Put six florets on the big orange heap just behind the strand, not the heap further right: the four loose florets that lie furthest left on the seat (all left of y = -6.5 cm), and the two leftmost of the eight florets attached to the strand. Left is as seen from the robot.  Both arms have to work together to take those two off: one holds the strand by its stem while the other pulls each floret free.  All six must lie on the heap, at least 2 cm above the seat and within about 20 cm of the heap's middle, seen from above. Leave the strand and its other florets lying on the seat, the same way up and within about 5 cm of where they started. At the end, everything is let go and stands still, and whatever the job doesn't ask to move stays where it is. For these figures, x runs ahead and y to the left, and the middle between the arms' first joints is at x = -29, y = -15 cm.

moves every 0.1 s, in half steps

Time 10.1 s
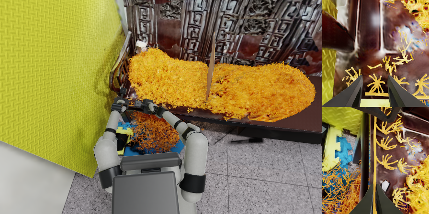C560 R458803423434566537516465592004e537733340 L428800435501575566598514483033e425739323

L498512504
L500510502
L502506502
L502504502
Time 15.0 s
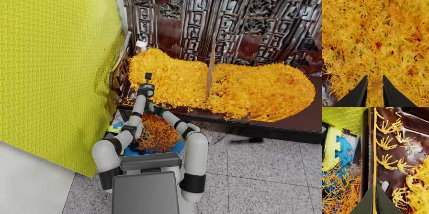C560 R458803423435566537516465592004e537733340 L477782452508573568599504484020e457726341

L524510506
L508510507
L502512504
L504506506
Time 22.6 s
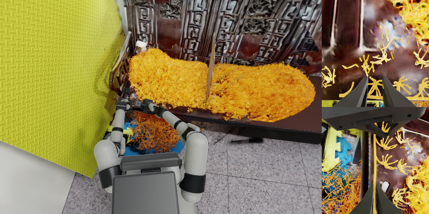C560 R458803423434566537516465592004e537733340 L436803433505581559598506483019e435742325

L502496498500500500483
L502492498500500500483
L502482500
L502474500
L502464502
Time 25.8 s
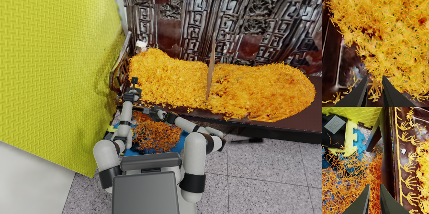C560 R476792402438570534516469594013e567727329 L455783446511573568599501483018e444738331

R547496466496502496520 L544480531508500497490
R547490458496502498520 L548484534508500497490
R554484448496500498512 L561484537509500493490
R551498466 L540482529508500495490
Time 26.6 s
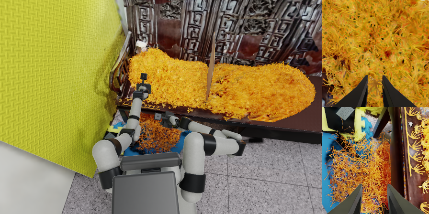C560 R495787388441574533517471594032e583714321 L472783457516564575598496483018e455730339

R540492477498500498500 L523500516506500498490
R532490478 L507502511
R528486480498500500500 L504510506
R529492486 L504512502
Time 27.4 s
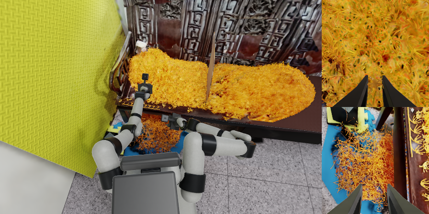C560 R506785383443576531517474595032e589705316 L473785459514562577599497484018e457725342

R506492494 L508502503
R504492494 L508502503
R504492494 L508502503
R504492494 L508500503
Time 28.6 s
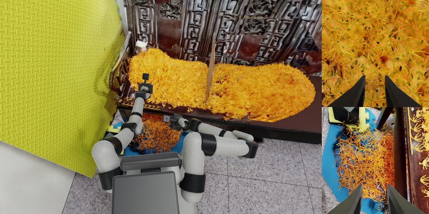C560 R507784382442576531517474595032e590702315 L474785459515562577598497483025e458723343

hold
hold
L496496500500500500513
L494490500500500500513
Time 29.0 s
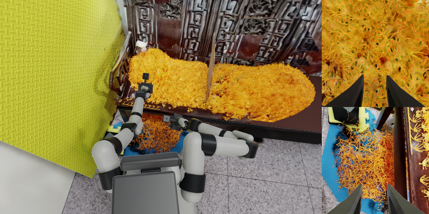C560 R507784382442576531517474595032e590702315 L474784460516562577598497482033e457724342

L490472495500500500509
L487464487
L468476475490504505500
L450500466477510510500
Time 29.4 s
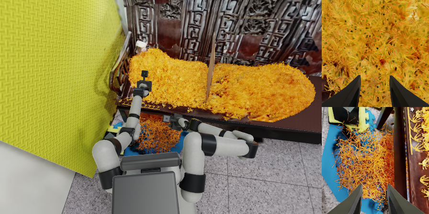C560 R507784382442576531517474595032e590702315 L472777457517566574598497479038e453729339

L439522455471514510500
L440530451471514510500
L452518466481510509500
L456522469483512509500
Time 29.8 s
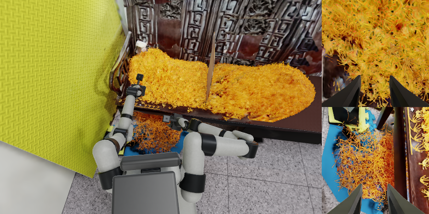C560 R507784382442576531517474595032e590702315 L462783448519579559596499471038e444729338

L461530465479516506500
L456532467479512506500
L458530475481512507500
L469530480482512505500
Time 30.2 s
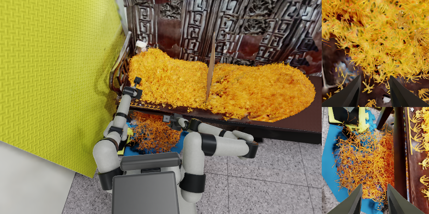C560 R507784382442576531517474595032e590702315 L457790441523586545592496461038e439725340

L473524486484510505500
L476512496490510505500
L488502501496506504500
L496506502
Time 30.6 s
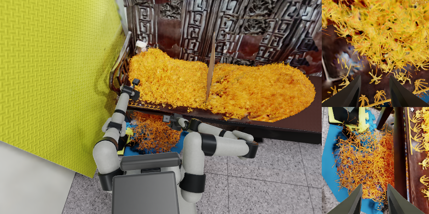C560 R507784382442576531517474595032e590702315 L453793440523590537590495457038e438720343

L502512498
L502514498
L500512498
L500514496
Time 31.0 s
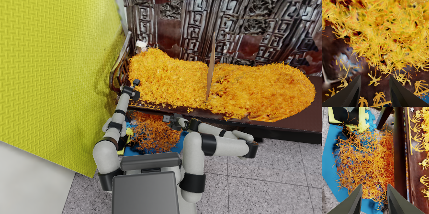C560 R507784382442576531517474595032e590702315 L453794440523590538590495456038e439720343

L500516498
L500514498
L500510498
L498504502
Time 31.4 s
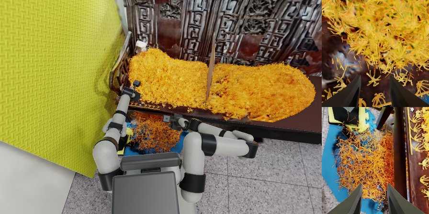C560 R507784382442576531517474595032e590702315 L453796439523590537590495456038e439720342

hold
hold
hold
hold
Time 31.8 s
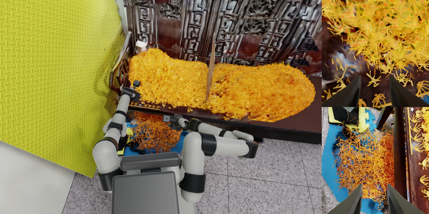C560 R507784382442576531517474595032e590702315 L453796439523590537590495457038e439720342

hold
hold
L500514498
L502528496
L503532492
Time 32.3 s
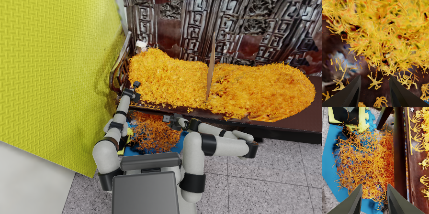C560 R507784382442576531517474595032e590702315 L453799439522590538590496457038e440720343

L502526494
L502516496
L502512496
L500514494
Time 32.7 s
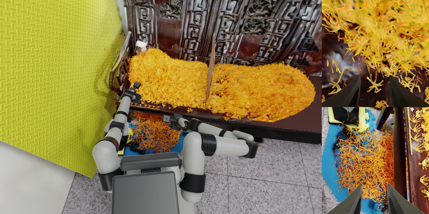C560 R507784382442576531517474595032e590702315 L453801439522589539590496457038e442720343

L501516492
L499518490496500500462
L499518488496500500462
L495516488498500502475e496508496
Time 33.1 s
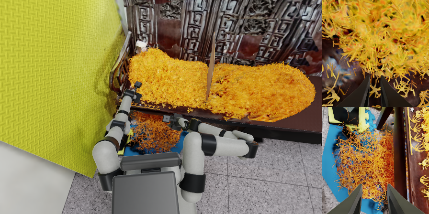C560 R507784382442576531517474595032e590702315 L455801440524589539590495456014e443719344

L500500500500500500487
L500500500500500500487
L502500500500500500487
hold
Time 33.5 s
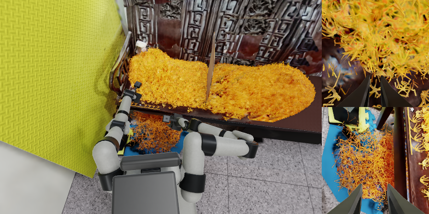C560 R507784382442576531517474595032e590702315 L455801440524589539590495457014e443719344

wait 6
L500492498500500500514
L500484498
L494480496493512508520
L489482493489524517510
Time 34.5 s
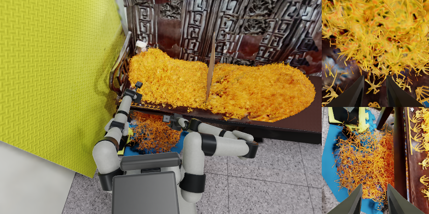C560 R507784382442576531517474595032e590702315 L455800438523591535587497452031e442719344

L494484496489526517505
L508476507495524514500
L514482505498514506500
L508490505
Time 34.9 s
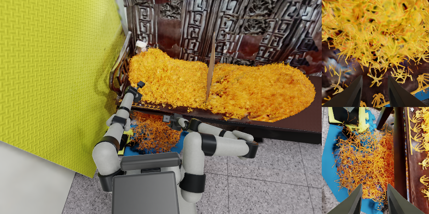C560 R507784382442576531517474595032e590702315 L455798438519594529580502441033e445712347

hold
hold
L504496500
L504496500
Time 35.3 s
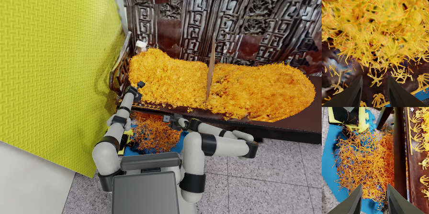C560 R507784382442576531517474595032e590702315 L455798438519594529580502440033e445712347

hold
L496496502
hold
hold
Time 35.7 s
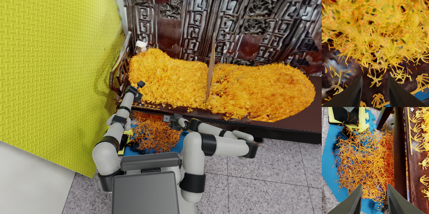C560 R507784382442576531517474595032e590702315 L456797438519594529580502440033e445712347

hold
L496514494
L497526490
L495530490
L495532488
L497522492
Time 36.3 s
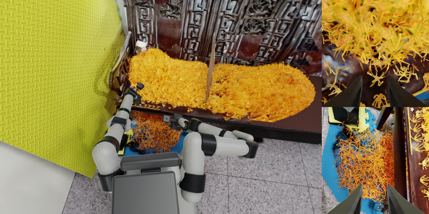C560 R507784382442576531517474595032e590702315 L454802436519594528580501440033e445714346

L504512498
L506508500
L506512498
L506510498500500498467
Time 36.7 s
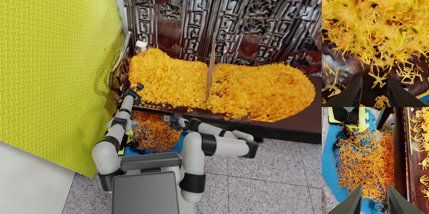C560 R507784382442576531517474595032e590702315 L453803437518594529581503441027e446715346

L506508496500500498467
L508502499500502498480
L504500500500502500483
L504490504500500500483
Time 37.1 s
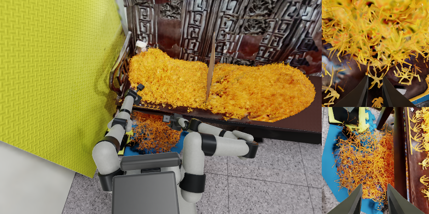C560 R507784382442576531517474595032e590702315 L454804436519594529580502440018e446715346

L508478507500500500483
L511462511
L507446519
L495460516e484492499
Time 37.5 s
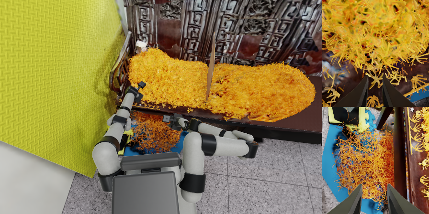C560 R507784382442576531517474595032e590702315 L457797438521594528580500440018e446712347

L491484507e486506495
L494502500
L497512490
L497508492
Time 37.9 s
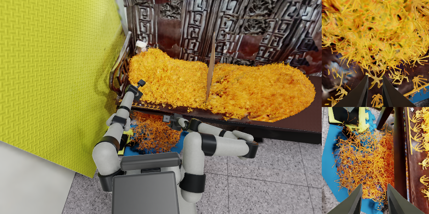C560 R507784382442576531517474595032e590702315 L456795439519594529580502440018e445712347

L496502496
hold
hold
hold
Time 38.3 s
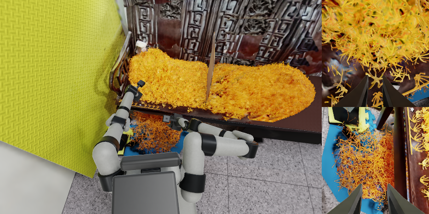C560 R507784382442576531517474595032e590702315 L456796438519594528580502440018e444713347

hold
hold
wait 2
L512484505508494495490
L525468510515490489490
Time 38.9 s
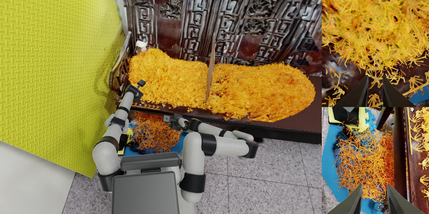C560 R507784382442576531517474595032e590702315 L459793439522592532581501442018e442715345

L536452525523486486490
L537450535525482486490
L553452544526482480490
L564452553526482478490
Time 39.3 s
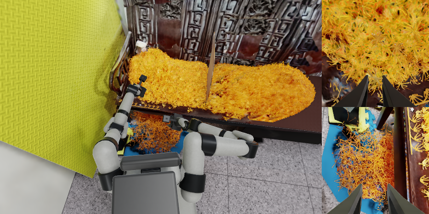C560 R507784382442576531517474595032e590702315 L466784446526583550588501453018e441722342

L568460553526486476490
L563470547524488478490
L544486531515490483490
L530506522513490485490
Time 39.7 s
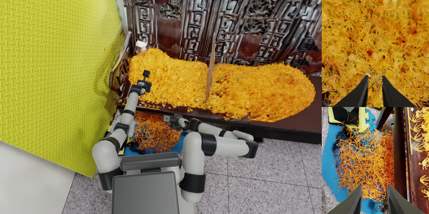C560 R507784382442576531517474595032e590702315 L476778455532570564591495459018e448723342

L527510520517492483490
L523514516515492485490
L515514507507494490490
L510512505
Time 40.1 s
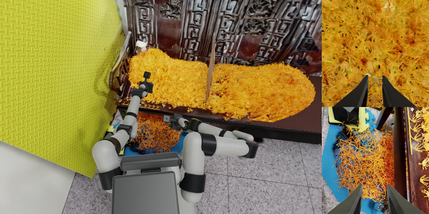C560 R507784382442576531517474595032e590702315 L480781457535563570592490463018e451725342

L508506507
L504510506
L503504508
L507500509
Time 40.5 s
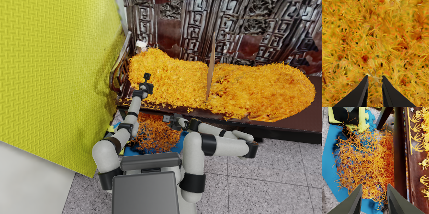C560 R507784382442576531517474595032e590702315 L479784457533563570593491464018e453723343

L510500507
L510502505
L510498505
L510496505502502500514
